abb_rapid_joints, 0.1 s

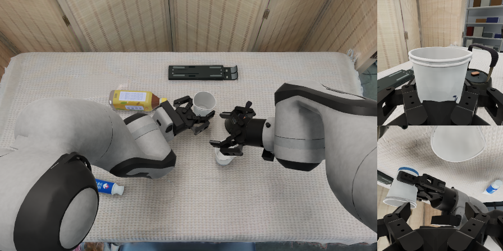R joints 37 2 -40 -149 92 129 -10, 474 -134 164, 37 75 -55, -90 43 -2, 85. L joints -10 39 -11 -119 -133 120 123, 588 -115 92, 49 -86 -16, -87 -50 0, 58. Camera 197 -29 856, 39 -3 -92, -7 -100 0
T_ROB_R: MoveAbsJ [37.1,1.6,-39.7,-149.0,91.7,129.0,-10.1], vmax, fine, tool0;
T_ROB_R: g_MoveTo 85.0;
T_ROB_L: MoveAbsJ [-9.6,39.0,-10.8,-119.1,-133.0,119.7,123.3], vmax, fine, tool0;
T_ROB_L: g_MoveTo 57.7;

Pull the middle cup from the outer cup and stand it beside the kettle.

T_ROB_R: MoveAbsJ [39.8,1.6,-37.2,-146.7,101.6,136.2,-6.4], vmax, fine, tool0;
T_ROB_R: g_MoveTo 84.8;
T_ROB_L: g_MoveTo 57.3;
